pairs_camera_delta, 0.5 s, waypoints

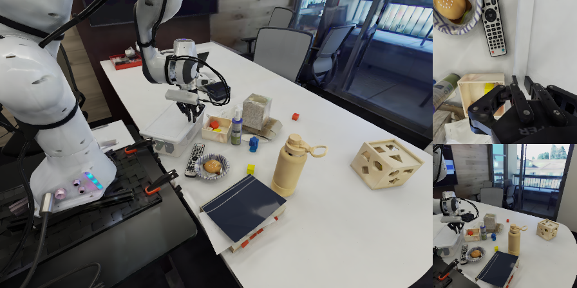R -114 -116 966, 0 75 66, -94 -22 25, 22. Camera 684, 0 -75 -66

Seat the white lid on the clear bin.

position x=-1 y=-1 z=+2 rotation rx=+0.0 ry=+0.1 rz=+0.0 grip=+15
